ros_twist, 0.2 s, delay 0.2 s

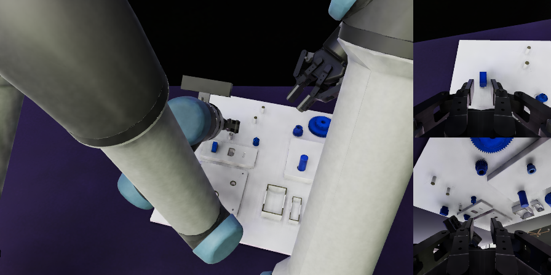R 528 -199 121, -35 61 -71, -87 -49 0, 26. L 532 -21 52, 68 -18 -71, -25 -97 0, 25. Camera -115 -3 713, 67 0 -74, -1 -100 0

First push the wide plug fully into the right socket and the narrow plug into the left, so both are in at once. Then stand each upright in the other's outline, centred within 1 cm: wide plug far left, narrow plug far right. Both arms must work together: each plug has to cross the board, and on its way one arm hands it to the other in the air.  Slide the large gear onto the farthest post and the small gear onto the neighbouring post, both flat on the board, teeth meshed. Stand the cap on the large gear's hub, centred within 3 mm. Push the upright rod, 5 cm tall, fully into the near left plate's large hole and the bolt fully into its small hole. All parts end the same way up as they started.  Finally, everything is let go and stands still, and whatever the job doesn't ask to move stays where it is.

right_twist: {linear: {x: 0.000, y: 0.000, z: 0.000}, angular: {x: 0.00, y: 0.00, z: 0.00}}
right_gripper: {position: 0.026}
left_twist: {linear: {x: -0.004, y: -0.002, z: 0.057}, angular: {x: 0.00, y: 0.00, z: 0.00}}
left_gripper: {position: 0.025}
